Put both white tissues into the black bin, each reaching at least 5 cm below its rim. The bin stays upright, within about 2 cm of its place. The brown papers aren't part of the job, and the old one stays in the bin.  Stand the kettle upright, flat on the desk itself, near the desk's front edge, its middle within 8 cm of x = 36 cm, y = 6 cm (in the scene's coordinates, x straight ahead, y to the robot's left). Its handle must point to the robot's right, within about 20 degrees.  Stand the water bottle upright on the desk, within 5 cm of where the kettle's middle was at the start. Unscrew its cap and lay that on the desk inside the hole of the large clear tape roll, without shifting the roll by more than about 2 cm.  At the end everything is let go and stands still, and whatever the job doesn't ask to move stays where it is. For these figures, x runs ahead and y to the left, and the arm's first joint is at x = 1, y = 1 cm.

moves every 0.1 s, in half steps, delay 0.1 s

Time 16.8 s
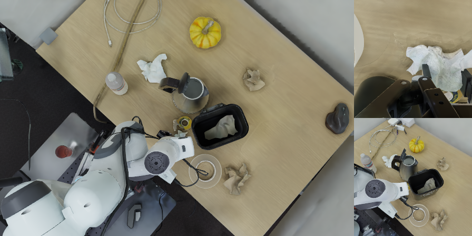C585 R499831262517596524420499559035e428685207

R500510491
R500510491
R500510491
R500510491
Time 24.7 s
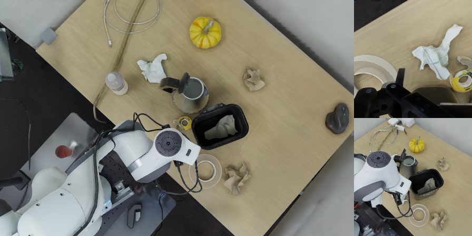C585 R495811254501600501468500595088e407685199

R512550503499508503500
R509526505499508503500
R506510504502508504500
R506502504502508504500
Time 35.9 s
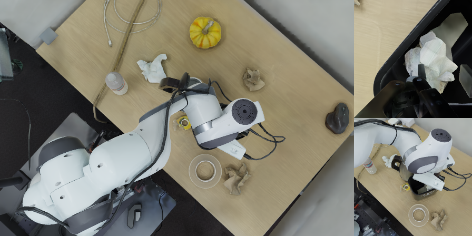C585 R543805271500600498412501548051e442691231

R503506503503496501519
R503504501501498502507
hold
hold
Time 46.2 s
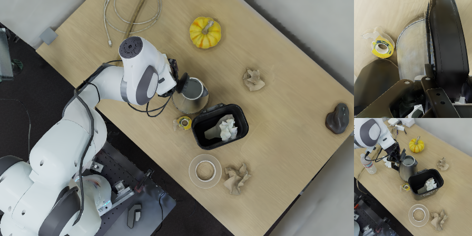C585 R499800308533594490528501596030e420685224

R499400522
R489388516502472499490
R478390505502450499490
R461416482502426499490
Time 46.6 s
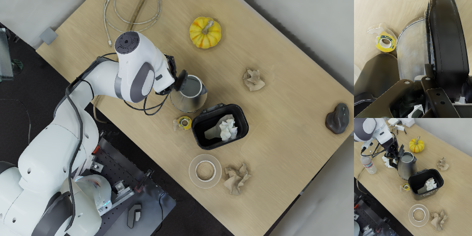C585 R497790309533594491523501597030e415684220

R448442457502410499490
R444462442504398498490
R445472435505394498490
R452476436508392499490
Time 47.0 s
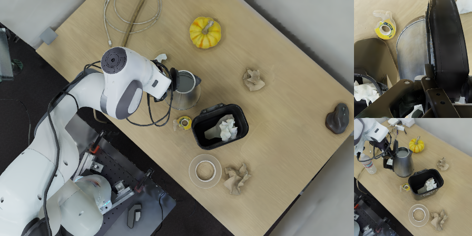C585 R489783303532595504480503598030e405685207

R458476440510392498490
R468476447510392498490
R474474450512392497490
R481474456512392497490
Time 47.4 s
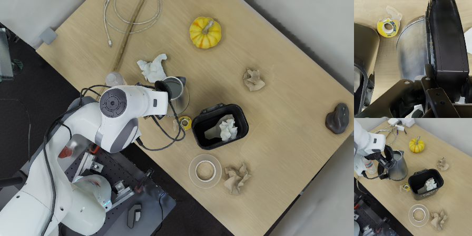C585 R482783291522596519432502573030e401689187

R484474459512392497490
R489476461512392497490
R495474463512394497490
R501476469512394497490
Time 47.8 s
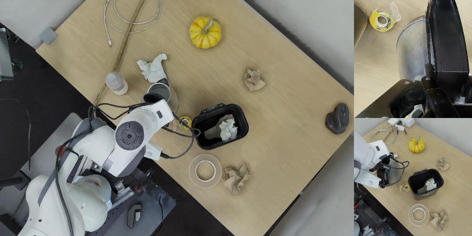C585 R478785281504595530402498519030e406696169

R505476472511396495490
R513476479511396495490
R521474484508396494490
R526474490508402492490
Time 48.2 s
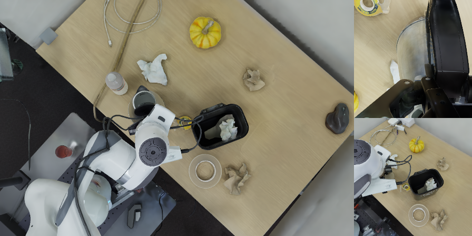C585 R474788275484594530407496464030e415701161

R530476493508408492490
R534488498505430491490
R538502501503450492490
R540514502503472492490
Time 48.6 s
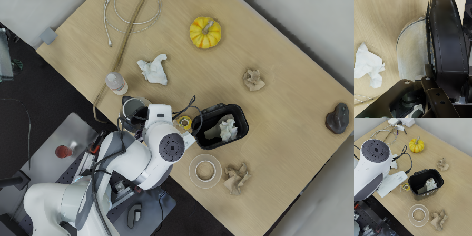C585 R472790273472593524430497429030e424703159

R543522503500486491490
R545522504500496491490
R544524507500500489490
R543524509500502489490
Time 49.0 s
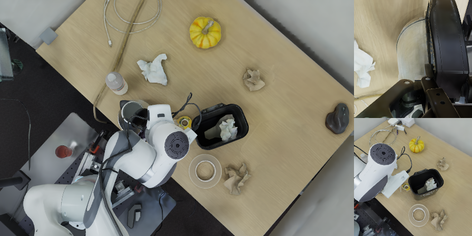C585 R472795272470593522434497425030e428703160

R543524507500502489490
R543520507500502489490
R544518507501502488490
R545508508501502488540
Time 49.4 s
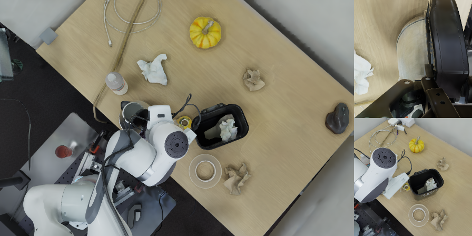C585 R472799273470593522434497425030e429702162

R544502507502502490540
R541502504500502491540
R541502504498500490534
R540502502498500490522
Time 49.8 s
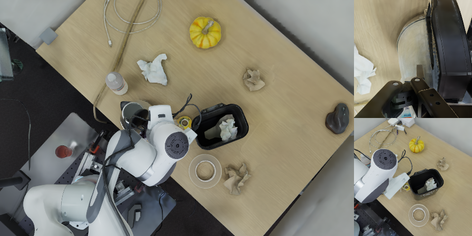C585 R473800273470593523434498425055e429701162

R539502500498500490510
R537502499497500493500
R531502495495500494500
R522502495496502495500
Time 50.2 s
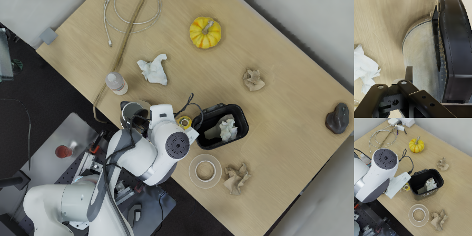C585 R475800274473593524434500425071e430701163

R512502497
R503500497
hold
R496496500
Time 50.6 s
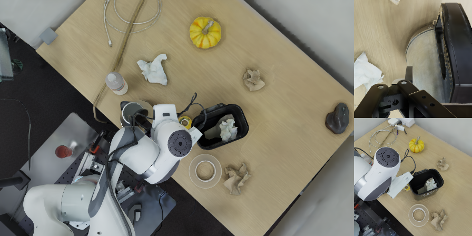C585 R478801273474594522434500425071e430699166

R496496500
R496496500
R496496500
R496496500
R496498500
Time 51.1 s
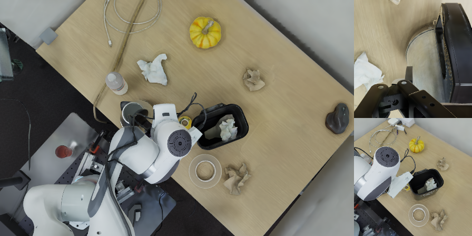C585 R478800273475594522434500425071e429699166

R496498500
R494498501
R494498501
R494498501
R494498501
R494498501
R494500501
R494500501
R496500500
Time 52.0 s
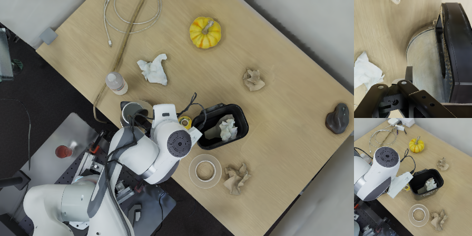C585 R478800274475594523434500425071e429699166

hold
hold
hold
hold
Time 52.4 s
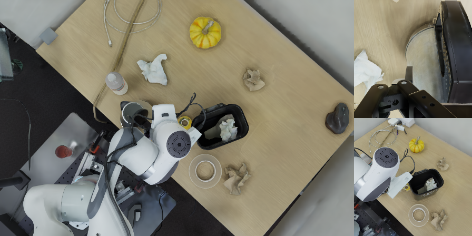C585 R477800274474594523434500425071e429699165

hold
R502484490
R503468483
R509432472
R516398462
R538398487
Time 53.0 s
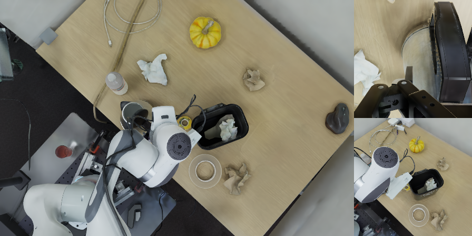C585 R477796271474594522434499425071e427700163

R554410518
R578448573
R596478617
R601518654493498503500
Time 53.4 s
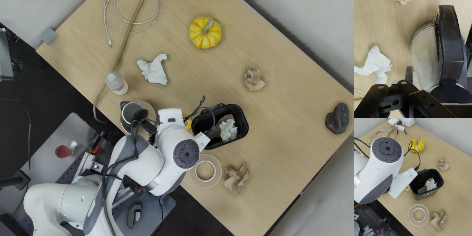C585 R485783273475593527433504426071e430701164

R610548674487498499500
R586584674480496494505
R566602659477494488505
R551578615479494483505
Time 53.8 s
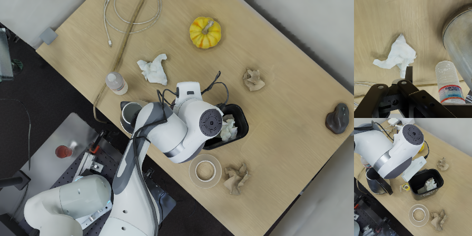C585 R493794296467591525433496426076e444695186

R529578594482494479505
R526544563489496481500
R506558567493496484500
R509538555499498487500
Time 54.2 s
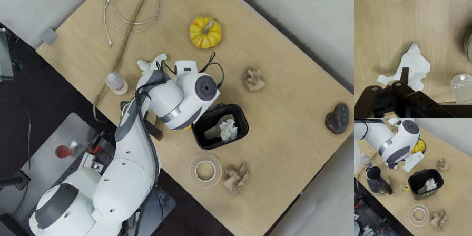C585 R492806306471594516435492425080e447691209

R500548564497500488500
R493558569497500488500
R492550567500500489500
R494540566503500492500
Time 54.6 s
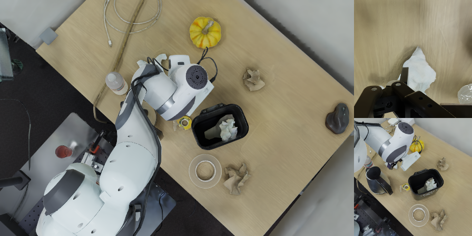C585 R487818311473596510436490424081e452693216

R507516551506502493500
R524496540508502492500
R534482533508502492500
R538474531507502490500
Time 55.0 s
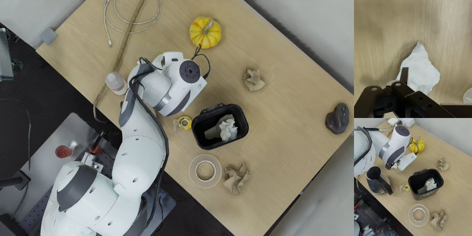C585 R484823314471595509436488424081e457696218

R536472532506502489500
R537470534506502489500
R530474528505502491500
R520480520503500492500
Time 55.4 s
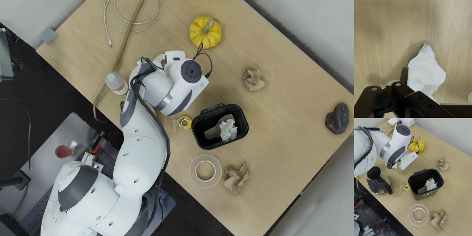C585 R487821316474596512435491424081e457696218

R510490509
R503496501
hold
R500500496
